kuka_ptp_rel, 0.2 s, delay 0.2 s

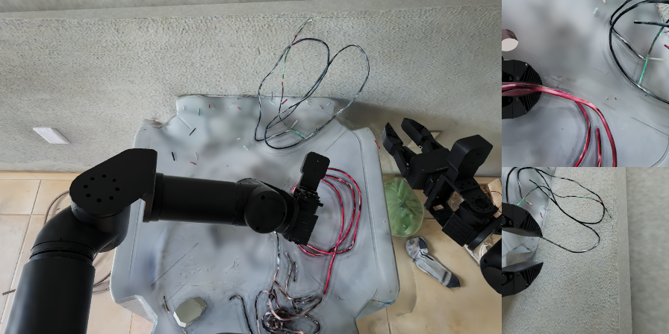R joints 17 -76 -3 -127 -73 9 -18, 523 -301 232, 92 26 -28, 28 -96 0, 35. L joints -82 8 -108 -92 134 14 72, 429 -91 24, 43 -2 -90, -33 -93 -14, 7. Camera 156 17 848, 40 -1 -91, 0 -100 1

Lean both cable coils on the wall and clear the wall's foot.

R: GRIP(36.2)
L: PTP_REL {A1 -5.79, A2 2.21, A3 0.74, A4 -0.06, A5 -1.36, A6 9.30, A7 -5.63}
L: GRIP(0.0)
